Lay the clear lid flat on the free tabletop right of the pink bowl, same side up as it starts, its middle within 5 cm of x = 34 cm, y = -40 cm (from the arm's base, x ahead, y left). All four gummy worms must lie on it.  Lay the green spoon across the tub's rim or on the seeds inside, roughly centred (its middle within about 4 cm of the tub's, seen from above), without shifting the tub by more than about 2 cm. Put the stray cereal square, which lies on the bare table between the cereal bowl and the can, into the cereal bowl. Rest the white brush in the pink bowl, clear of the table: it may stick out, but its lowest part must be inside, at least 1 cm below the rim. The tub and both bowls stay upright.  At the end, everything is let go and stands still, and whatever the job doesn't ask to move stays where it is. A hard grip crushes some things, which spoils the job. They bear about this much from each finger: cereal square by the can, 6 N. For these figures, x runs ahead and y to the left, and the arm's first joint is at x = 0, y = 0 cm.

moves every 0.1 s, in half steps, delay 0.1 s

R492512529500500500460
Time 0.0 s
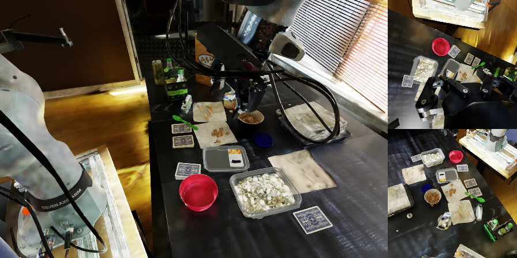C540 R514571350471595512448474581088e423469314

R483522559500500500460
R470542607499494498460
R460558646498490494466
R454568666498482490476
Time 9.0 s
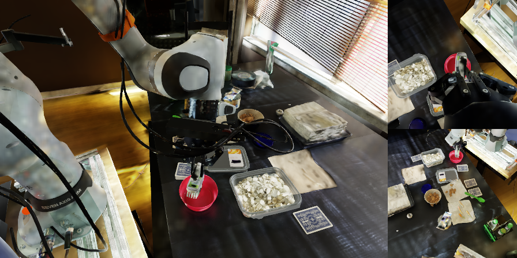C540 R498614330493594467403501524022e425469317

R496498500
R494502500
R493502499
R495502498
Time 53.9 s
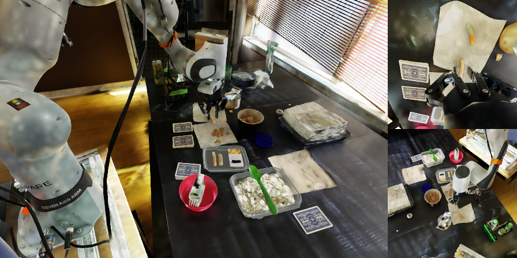C540 R517641432501600502596499528039e446502373

R502510504494504502500
R501510502494504502500
R501508502
R503506501
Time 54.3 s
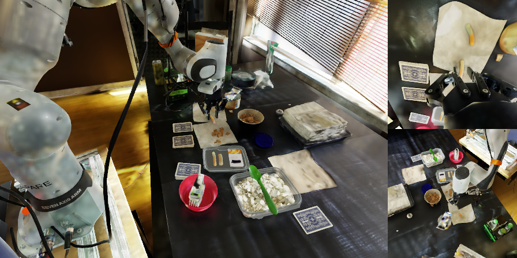C540 R517642433500600501596500527039e447503374

hold
hold
R501498497
R500498496
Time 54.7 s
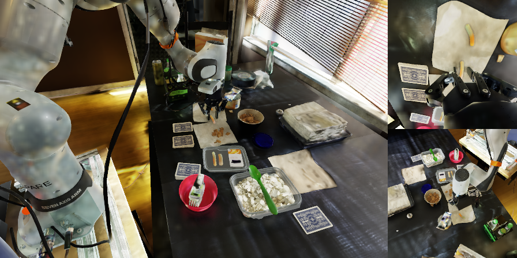C540 R518643433499600500596501527039e447504374

R500496496
R498498496
R498498496
R498498496
R498498496
R499500498500500500490
R499502498500500500490
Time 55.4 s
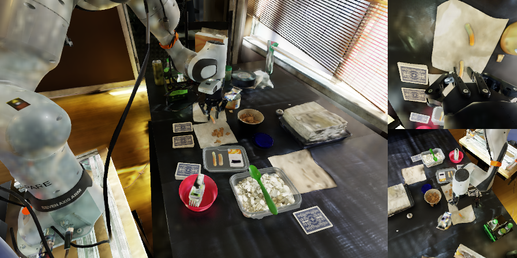C540 R518643433500600499596500527035e447504374

R499502498500500500471
R499502498500500500478
R499502498500500500482
R499502498500500500492
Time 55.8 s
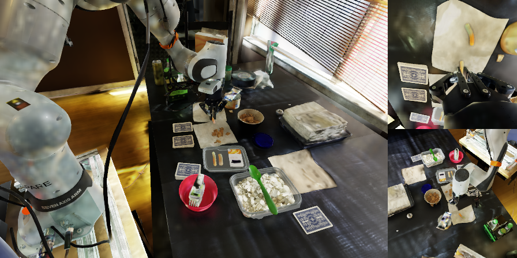C540 R518643433500600499596500527010e447504374

R497502499
R497502499
R497502499
R497502499
R497500499
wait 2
R499468498
R500436496
R506410452502502499494
R510390409500506500514
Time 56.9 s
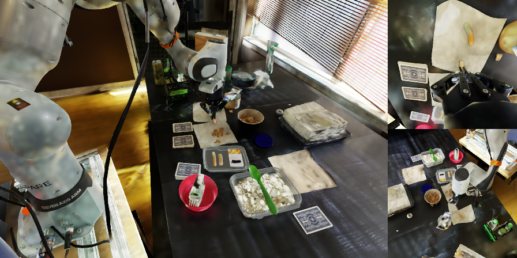C540 R519640433500600499596500526006e447502373

R511408357501514502500
R510434325502518504500
R506460309502520504493
R508478309503522503486
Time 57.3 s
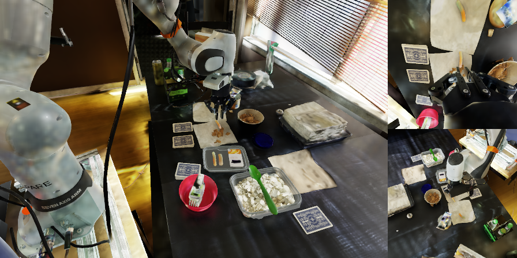C540 R524630414500600498598500518019e445493365

R511488316506522500489
R513492322506520498500
R511510348507512497500
R511524374509506496500
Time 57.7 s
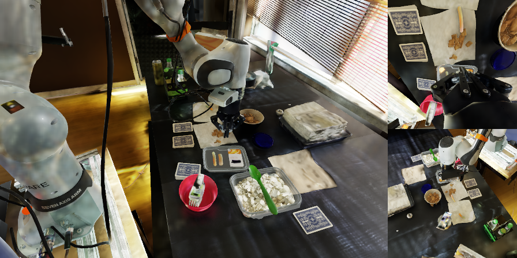C540 R527630384498600496600502505006e447487355

R508538423509502496500
R505546459507500497494
R506544493507498495514
R507544508507496495500
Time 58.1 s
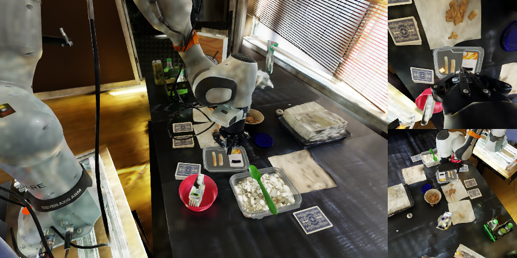C540 R527635369497600498600503502004e450486351

R511538511504496494500
R513530510504498494493
R516518508504498494486
R519508509505498496489
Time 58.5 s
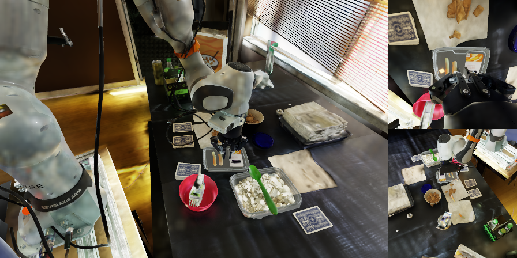C540 R526641369498600498600502503007e453489353

R519502509505498496500
R519500509505498496500
R519500509505498496500
R520500511505498496500
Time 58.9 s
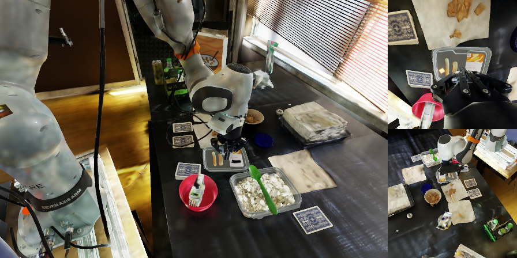C540 R526641369498600498600502503006e453489353

R519500509505498496500
R513502505
R508504503
R503504501
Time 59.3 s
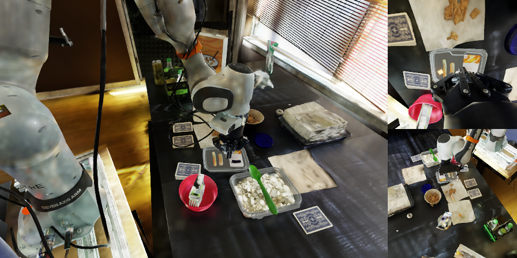C540 R528641370499600500600501504006e454490353

hold
hold
hold
hold
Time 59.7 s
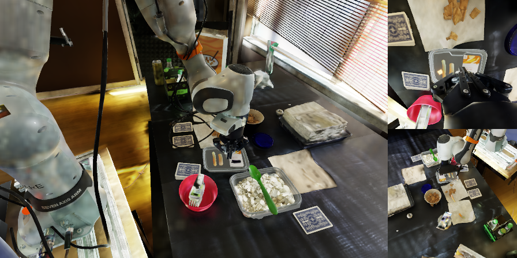C540 R529642370500600500600500504006e454490353

hold
R498474501
R498448501
R494422537500498500530
R485398573499494503530
R472410622500488504526
R465432653498482505517
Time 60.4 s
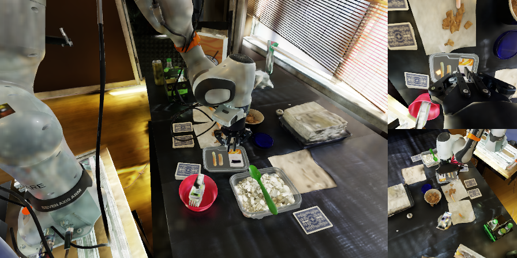C540 R530632380502600502600498508029e449487354

R465462661495478504507
R467484663493476503500
R476512652493480503500
R485534642490484502500
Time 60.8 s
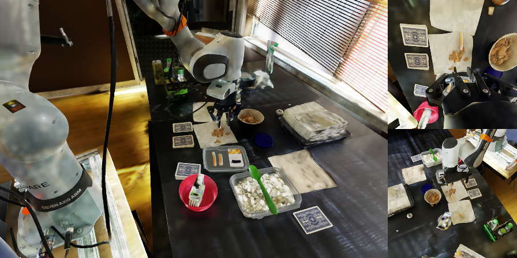C540 R525627403501600504598498520036e445487358

R495556604490490502500
R501572571490496502500
R505570534490500502500
R507562512492504501500
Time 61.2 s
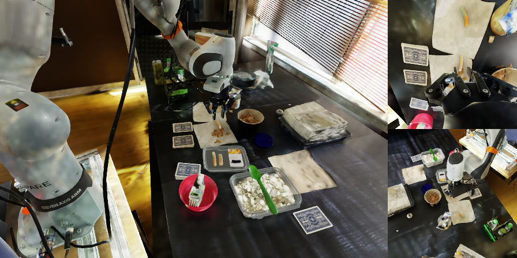C540 R523635421500600503596499527036e446496367

R506546504494506502500
R505534502496506502500
R505522502
R503516503
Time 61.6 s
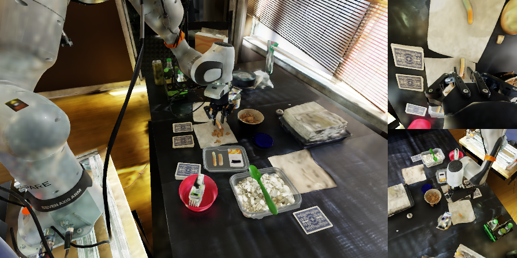C540 R523641421500600500596500527036e448500371

R503508503
R502504504
hold
hold
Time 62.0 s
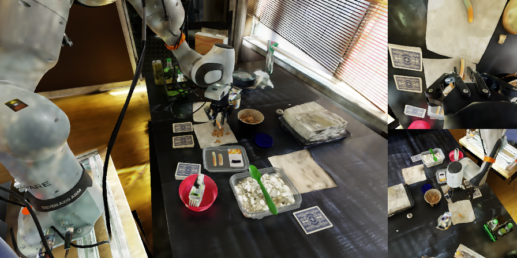C540 R524642421500600500596500527036e449502371

hold
hold
hold
hold
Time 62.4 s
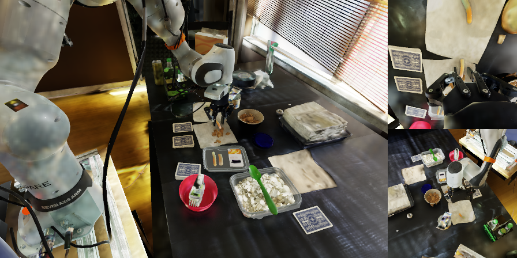C540 R524642422500600500597500525036e449502371

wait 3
R501502497
R501506497
R501506497500498500492
R501504497500498500492
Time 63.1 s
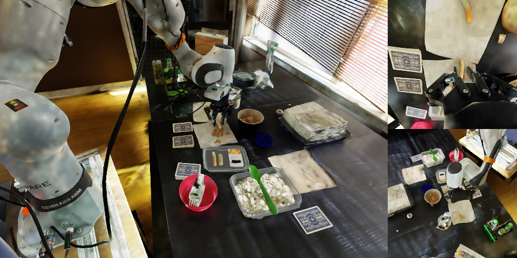C540 R524643422499600500597501524034e449502372

R502502499499498498495
hold
hold
hold
hold
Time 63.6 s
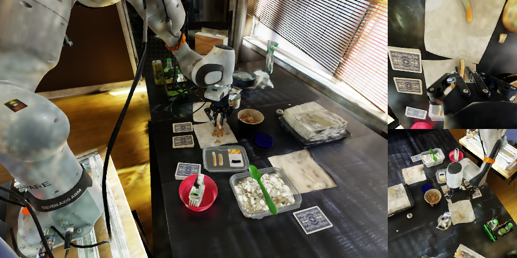C540 R524643422499600500597500524028e449502372

hold
hold
hold
R497500499500500500481
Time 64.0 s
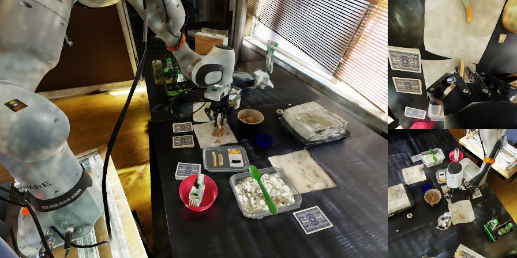C540 R524643422500600500597500525028e449502372

R498500501500500500481
R497500499500500500485
R497500499500500500495
hold
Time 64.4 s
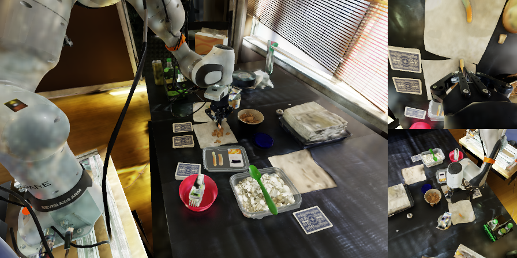C540 R524643422500600500597500525009e449502372

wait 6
R499494498
R499490498
R499482498
R499476498
R497476499
R497478499
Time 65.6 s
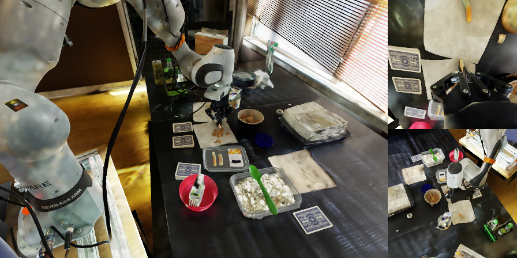C540 R524643422501600500597500525009e449502372

R496480500
R495482498
R495482498
R493482499
R492484497
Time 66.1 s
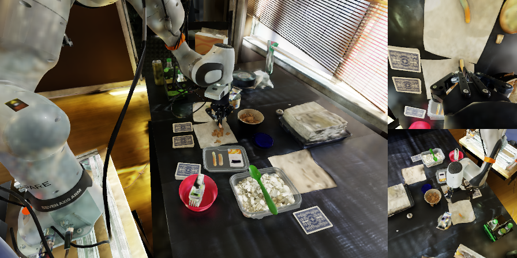C540 R525642422501600500597499525009e448502371

R491488495
R491494493
R493498494
R496500495
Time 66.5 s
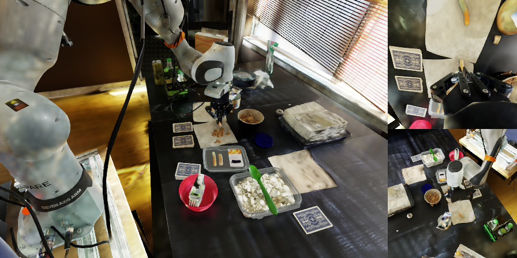C540 R524640422500600501597500525009e448501371

hold
hold
hold
hold
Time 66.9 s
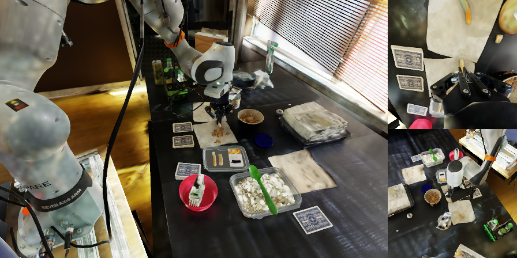C540 R524640421500600500597500525009e448500370

hold
R502478488
R504454477
R505448429500506500500
R507450385501512502500
R506466346501520502500
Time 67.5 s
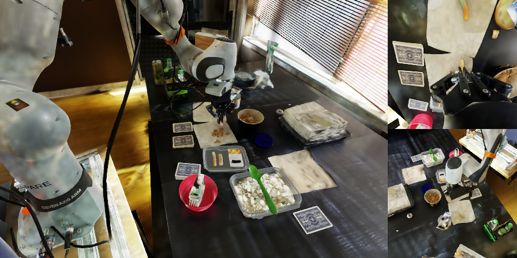C540 R525636416500600499597500523009e447497368

R505480327503526501500
R509490326504526500500
R510496329506526498500
R512506355507518497500
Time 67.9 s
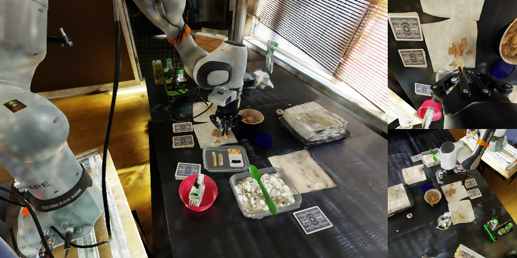C540 R527633390498600496600502509009e447490359

R512512381508512494500
R510522420508504494500
R512530450508500494500
R513532479508498494500
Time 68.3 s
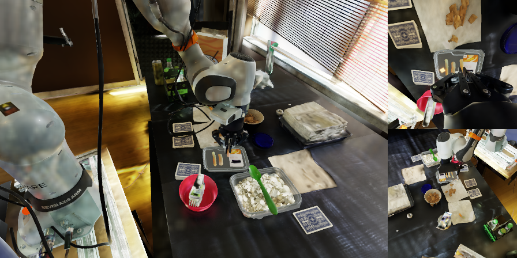C540 R527636369497600497600503501009e450487353

R514534498508498493500
R518534506506498493500
R520534507504498494500
R522528506504498494500
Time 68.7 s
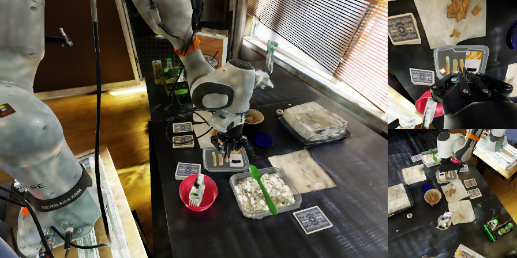C540 R526639368497600498600503501009e451488353

R526520505503498492500
R528516506503498492500
R528512506504498494500
R526512506504498494500
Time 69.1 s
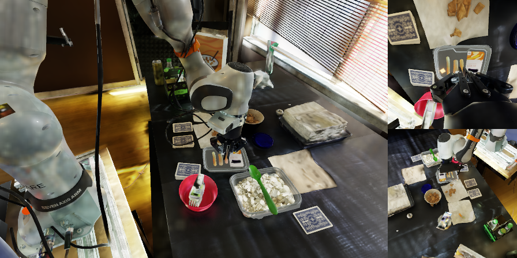C540 R525640368497600498600503501009e452488353

R526512506504498494500
R524512505504498494500
R519510505
R513506505
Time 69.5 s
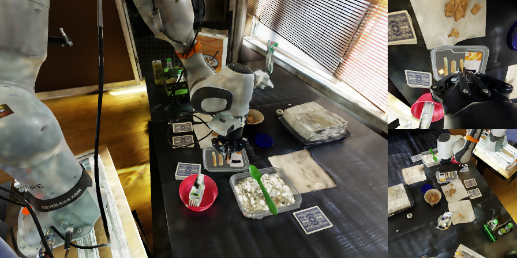C540 R528641368499600500600501502009e453489354

R508502503
R503500503
hold
hold
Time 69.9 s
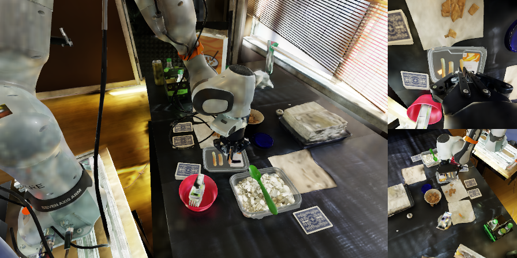C540 R529642369500600500600500502009e454490354

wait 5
R497498499
R496498500
R496498500500500500515
R496496500500500500515
R496474506500500500512
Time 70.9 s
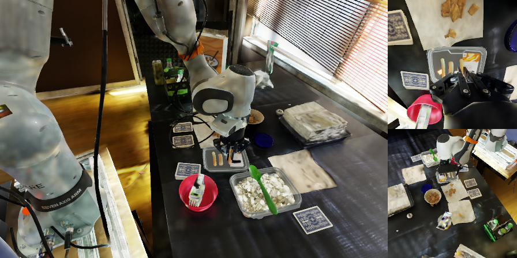C540 R529642369500600500600500502017e454490354

R495450513
R488438561500496500500
R477432607499494503500
R466448648497482503516
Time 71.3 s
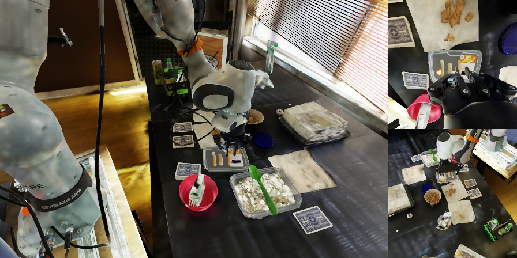C540 R529637375501600502600499504024e450489355

R464466670495472504516
R467484673494460502512
R473496671493452503500
R480506668492448501500
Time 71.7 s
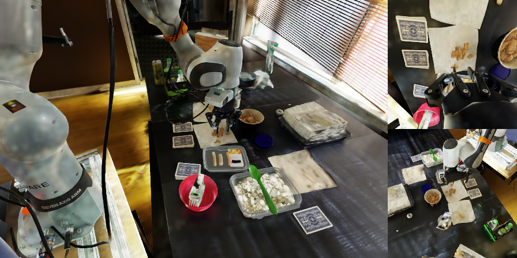C540 R523631403500600504597499523040e445489360

R485512668489442500500
R490516671489444500500
R491518672489446500500
R491522668491460499500
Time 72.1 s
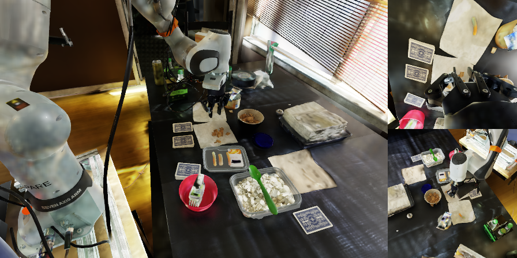C540 R518630426500600504589498546040e444494366

R493528663490470497500
R499540634488482498500
R502548610488490498500
R509556570488498498500
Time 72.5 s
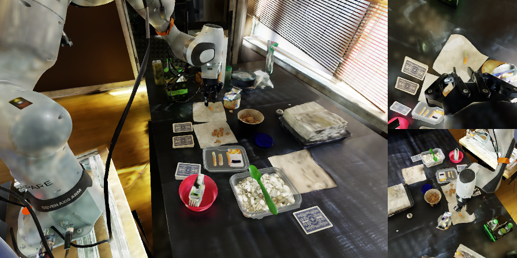C540 R515632450499600505581498559040e445503375

R510560541488502498500
R511554517490502497500
R507546508490502497500
R505534502491504499500
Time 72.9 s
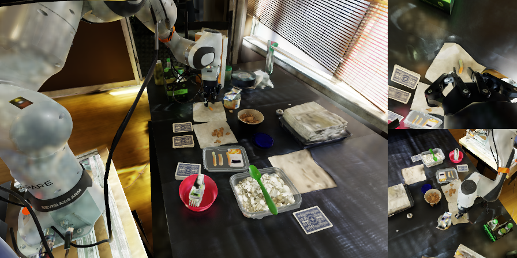C540 R515639457499600503580499561040e446512380

R505526502493504499500
R504518500493504499500
R504514500493504499500
R504510498493504499500
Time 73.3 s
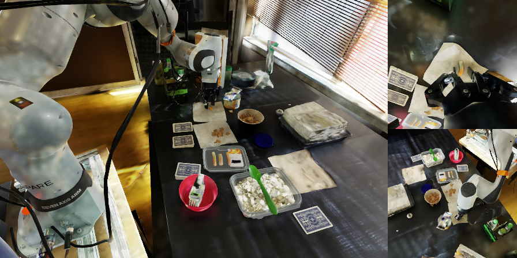C540 R516641457499600502580499561040e447514381

R504510498493504499500
R503510497493504499500
R503510497493504499500
R502510495493502499500
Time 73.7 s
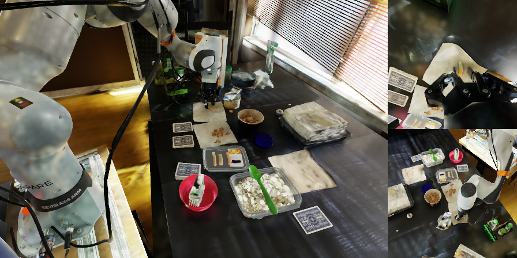C540 R516642458499600502580499560040e447515382

R503508497
R501504497
hold
hold
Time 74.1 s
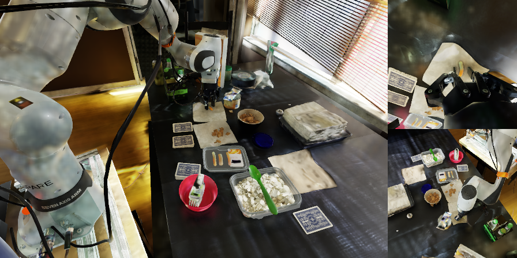C540 R516643458500600500581500559040e447516382

R501496497
hold
hold
hold
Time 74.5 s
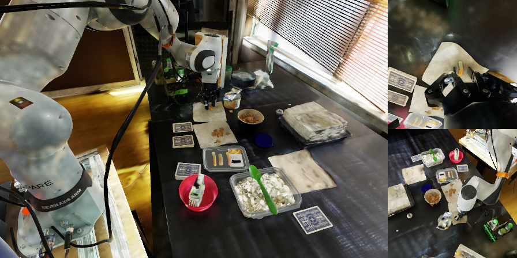C540 R516643457500600499581500559040e447516382

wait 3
R497502499500500500491
R497504499500500500491
R497504499500500500472
R499504498500500500479
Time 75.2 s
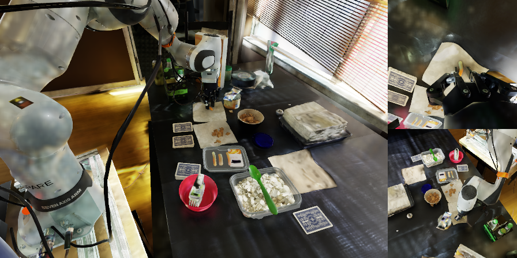C540 R516643458500600499580500559027e447516382

R499504498500500500482
R499504498500500500492
R499504498
R499504498
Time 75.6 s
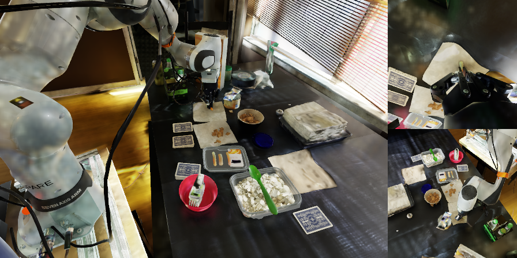C540 R516643458500600499580500559009e447516382

R499504498
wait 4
R503470490
R505440481
R515428427503506501500
R519424373501510502500
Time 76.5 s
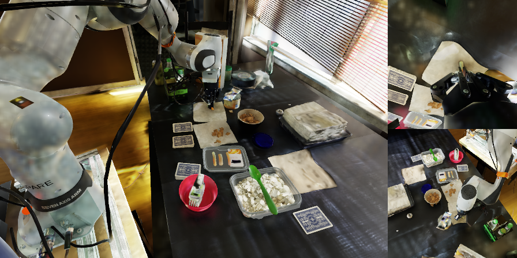C540 R518641456501600499581500559009e447515381

R522440327502524504500
R520458306504534505500
R516472301508546503500
R513480305508554503500
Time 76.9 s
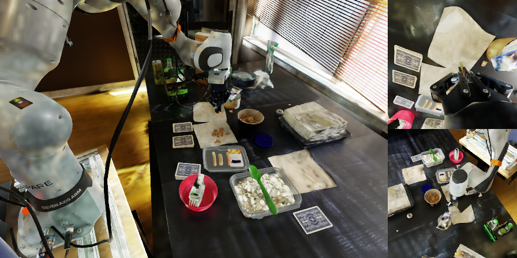C540 R525635433501600496588501548009e446504374

R512482309509560501500
R514480317509562501500
R515480321509558501500
R519480324510552498500
